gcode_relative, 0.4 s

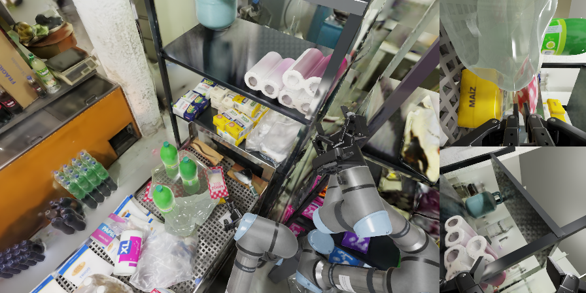R 239 -281 866, 72 -66 19, -41 -19 89, 88. L 512 -167 96, 93 -35 -10, 9 -4 99, 11. Camera 178 274 1341, 38 -45 -81, -76 -65 0

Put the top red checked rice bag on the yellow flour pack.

T1 G91 G1 X0.0 Y0.0 Z0.0 A0.0 B0.0 C0.0 S87.2
T2 G91 G1 X-5.4 Y3.2 Z0.0 A-0.3 B-0.2 C-0.1 S0.0
